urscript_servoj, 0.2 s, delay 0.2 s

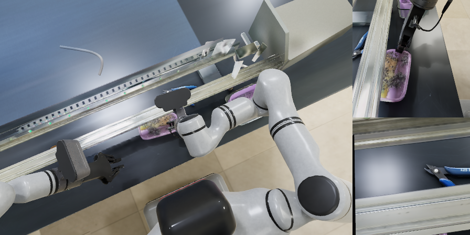R joints 64 99 -131 -109 -133 -103 275, 321 -86 44, 33 -4 -94, -14 -99 0, 4. L joints -33 -43 131 104 48 53 -109, 257 145 125, 0 -62 -79, -100 0 0, 15. Camera 136 7 886, 23 -10 -97, -41 -91 0
servoj([1.1203, 1.7212, -2.2790, -1.9053, -2.3129, -1.8017, 4.8052]) # right
rq_move(239) # right
servoj([-0.5711, -0.7527, 2.2831, 1.8182, 0.8384, 0.9331, -1.9073]) # left
rq_move(198) # left

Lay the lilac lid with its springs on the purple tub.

servoj([0.7770, 1.3528, -2.0663, -2.2190, -2.1703, -1.7846, 4.5455]) # right
rq_move(255) # right
rq_move(195) # left
